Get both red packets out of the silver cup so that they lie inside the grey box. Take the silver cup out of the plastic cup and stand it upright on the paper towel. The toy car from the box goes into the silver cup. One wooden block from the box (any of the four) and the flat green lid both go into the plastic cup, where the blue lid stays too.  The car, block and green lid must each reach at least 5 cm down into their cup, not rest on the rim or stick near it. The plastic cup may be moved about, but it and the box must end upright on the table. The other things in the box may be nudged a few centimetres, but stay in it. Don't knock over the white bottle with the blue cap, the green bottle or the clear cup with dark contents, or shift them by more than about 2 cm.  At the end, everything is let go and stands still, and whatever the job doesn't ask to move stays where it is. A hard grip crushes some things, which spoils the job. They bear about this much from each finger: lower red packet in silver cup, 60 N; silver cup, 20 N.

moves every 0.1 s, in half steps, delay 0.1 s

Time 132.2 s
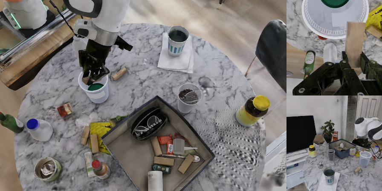C562 R450671357460583460572501431025e407537437

R496466510490496502490
R500468504492496502490
R504468498492496500490
R506468496492498500490
R508468494492498500490
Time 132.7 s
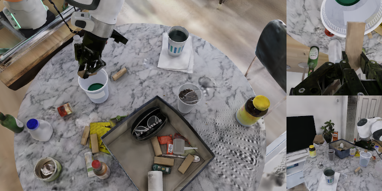C562 R446670361459580457574503433025e403535439

R508468494492498500490
R512470490492498498490
R514472486494500498490
R518474484494500496490
R519474480494502496490
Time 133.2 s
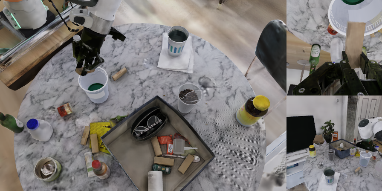C562 R445669364458579456575503434025e401534439

R521474479494502496490
R521474477494502496490
R519476480
R516482482
R510490490
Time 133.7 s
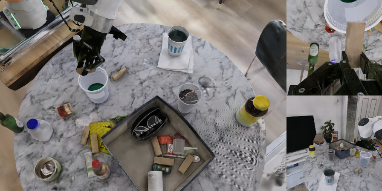C562 R447666362459579454575500434025e400533439

R504498494
hold
hold
R498504500
R500504500
R500504500
R500504500
R498504500
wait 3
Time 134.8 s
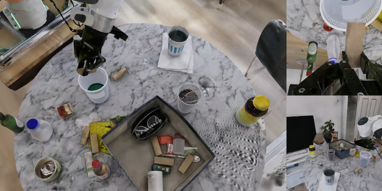C562 R447666361459579454575500434025e401534440

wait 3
R500526502
R498554506
R500576506
R500590504
R502592502
R504584498
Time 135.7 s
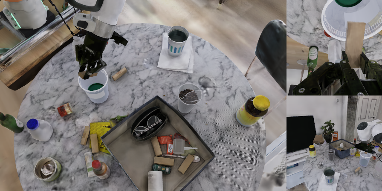C562 R446676362458578453575500434025e408537439

R504566496
R506556494
R510546494
R510540494
R510534496
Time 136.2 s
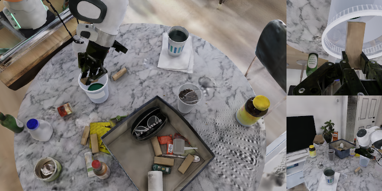C562 R446686362458577453575501434025e417542439

R510530498
R510530500
R510530500
R510530500
R510530500
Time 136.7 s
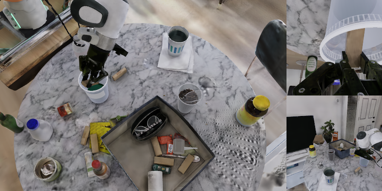C562 R446689362458577452575501434025e420544439

R510524500
R510520500504500496490
R510516502504500496490
R510512502504500496490
R508512502504500496490
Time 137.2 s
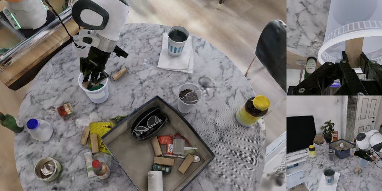C562 R446691362458577452575501434025e422546439

R508510502504500496490
R506510502504502496490
R504506500
R502504502
hold
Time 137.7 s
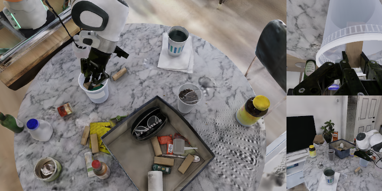C562 R447692361459578453575500434025e422546438

hold
hold
hold
hold
hold
